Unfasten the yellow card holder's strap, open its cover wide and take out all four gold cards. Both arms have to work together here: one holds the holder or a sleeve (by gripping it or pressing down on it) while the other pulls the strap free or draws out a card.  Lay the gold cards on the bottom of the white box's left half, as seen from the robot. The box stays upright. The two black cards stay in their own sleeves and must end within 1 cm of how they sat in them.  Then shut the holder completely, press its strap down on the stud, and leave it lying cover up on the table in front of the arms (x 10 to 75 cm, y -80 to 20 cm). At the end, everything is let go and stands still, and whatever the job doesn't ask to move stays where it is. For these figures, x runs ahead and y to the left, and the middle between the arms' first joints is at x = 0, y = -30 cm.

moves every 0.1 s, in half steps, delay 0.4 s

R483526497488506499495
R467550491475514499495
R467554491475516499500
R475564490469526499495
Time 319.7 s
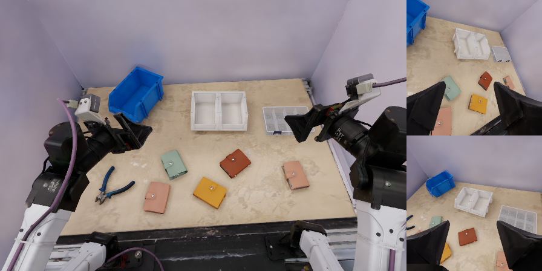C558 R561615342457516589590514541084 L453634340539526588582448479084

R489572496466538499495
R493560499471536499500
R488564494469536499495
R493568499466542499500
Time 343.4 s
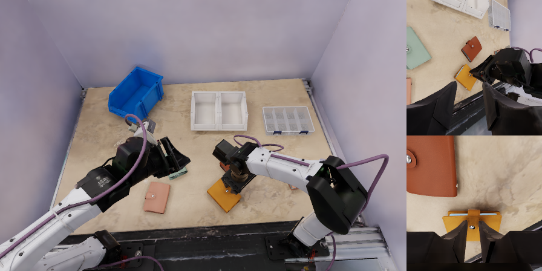C558 R525707324508599515567505426020 L484661328551554567575434497043

R585496497492520488490 L572552479472496483492
R579498498494518487490 L574550478472498483489
R571498499495514489490 L575550475471498481489
R567500501497512490490 L576548475471500481492
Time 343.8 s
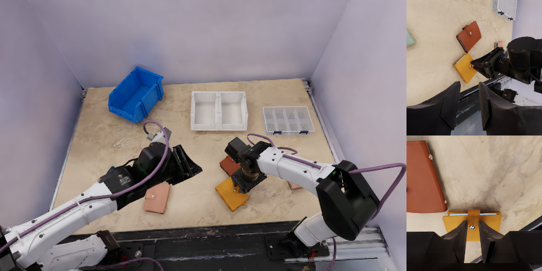C558 R533708324509599511557504418020 L494670324554561558572431506028

R555500498499506489490 L577550472471500481492
R544498495501500488490 L579550471471502481493
R536498492501496488490 L579546471471502481500
R536498492500494487490 L580548482473502482495
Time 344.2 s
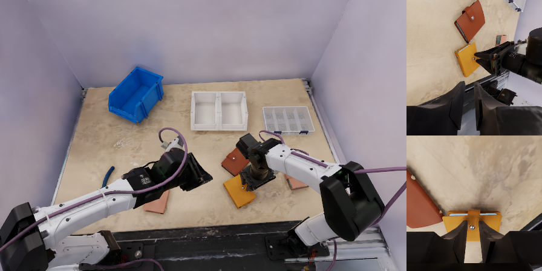C558 R541708326510599507546501411020 L504680321556566550569429516014

R536498492500494487490 L581544492479502484495
R536498492500494487490 L579536502485500483500
R536498492500494487490 L567510506492500484500
R536498492500494487490 L562494513499500483500
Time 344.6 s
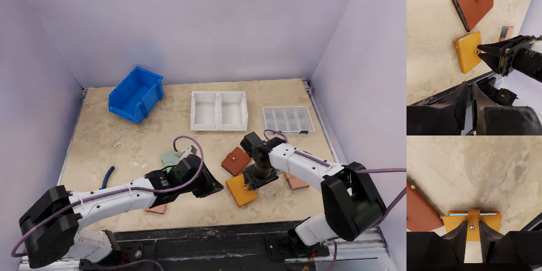C558 R542708327510599505543501410020 L514690317559570540566430526003

R536498492500494487490 L557490517501502484500
R536498492500494487490 L553494519500502487500
R536498492500494487490 L546502513499502489500
R536498492500494487490 L537502509498502492500
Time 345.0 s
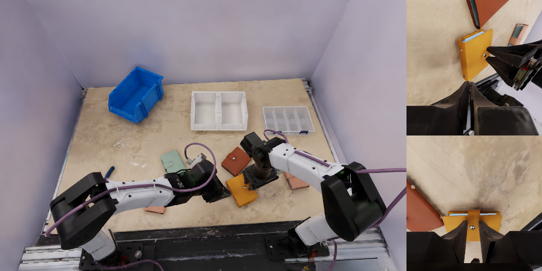C558 R542708327510599505543501410020 L522701316560573534565431532000

R536498492500494487490 L535496508500502491500
R536498492500494487490 L534492506500502491500
R536498492500494487490 L534492506500502491500
R536498492500494487490 L533494504500502491500
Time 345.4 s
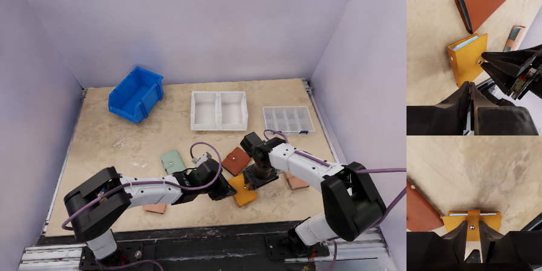C558 R542708327510599505543501410020 L527703319561571534563430532000

R536498492500494487490 L531494505499502494500
R536498492500494487490 L526492503499502494500
R536498492500494487490 L522488500499502494500
R536498492500494487490 L519486498499502494500
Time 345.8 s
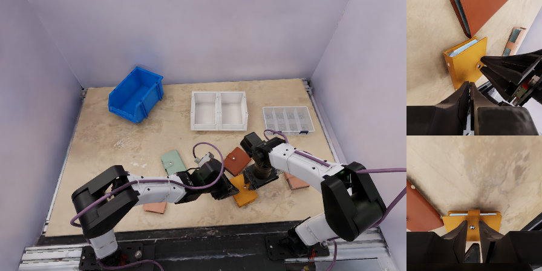C558 R542708327510599505543501410020 L529705320562570535563429532000

R536498492500494487490 L516486497499502494500
R536498492500494487490 L516486497499502494500
R536498492500494487490 L517486499499502494500
R536498492500494487490 L516488497
